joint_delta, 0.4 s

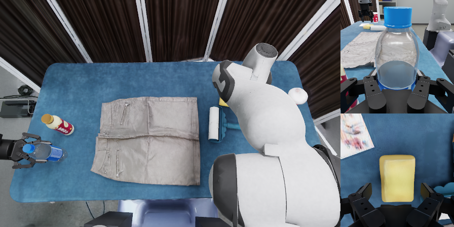R joints 20 40 -28 -101 24 135 36, 656 -306 63, 0 -1 -100, -98 18 0, 85. L joints 39 35 18 -111 -40 77 121, 338 477 120, 3 -94 -35, -100 -3 0, 56. Camera 256 -17 861, 34 1 -94, 5 -100 1

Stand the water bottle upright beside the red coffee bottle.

R500500500500500500500501 L503504497506503496501467
